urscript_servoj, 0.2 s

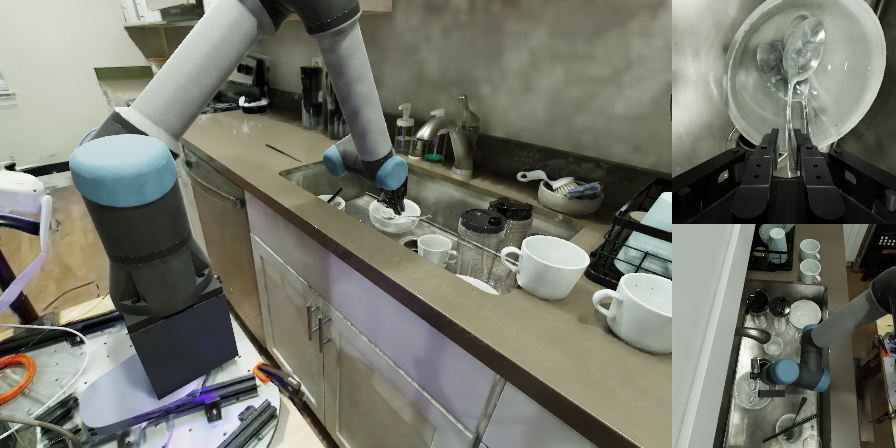R joints -182 -42 107 -176 -99 260, 666 71 -92, 34 -17 -92, 94 14 32, 14. Camera -41 -499 362, 54 68 -50, 78 -63 0
servoj([-3.1788, -0.7301, 1.8644, -3.0652, -1.7305, 4.5307])
rq_move(213)

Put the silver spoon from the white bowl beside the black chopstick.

servoj([-3.1723, -0.7207, 1.8573, -3.0686, -1.7320, 4.5354])
rq_move(212)
